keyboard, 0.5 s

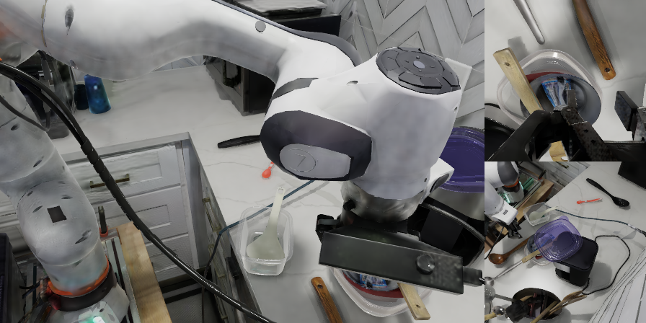R 174 437 338, 8 98 19, -96 2 30, 44. Camera 592, -1 58 81, 100 2 0

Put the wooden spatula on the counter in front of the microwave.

> d45 f11 s17 q10 l4
